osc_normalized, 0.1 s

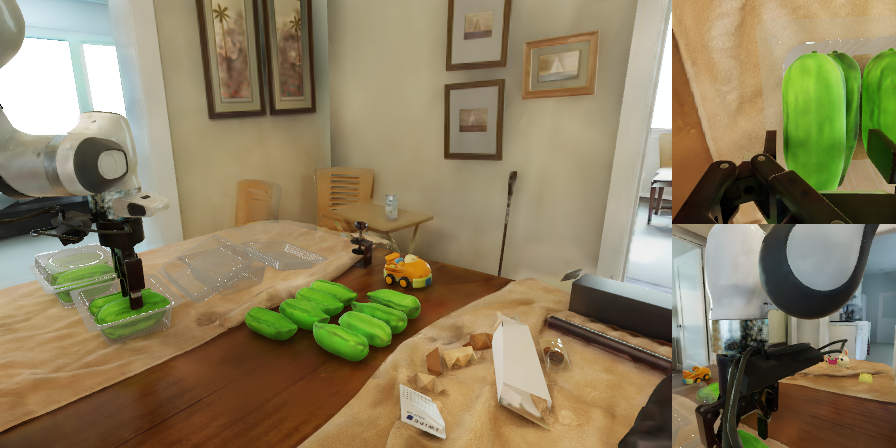R 398 374 85, -1 -1 -100, 7 100 -1, 69. Camera 201 -448 435, 64 72 -27, 75 -66 -2

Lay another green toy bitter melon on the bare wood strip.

[-0.002, -0.001, -0.002, 0.000, 0.000, 0.000, -0.59]
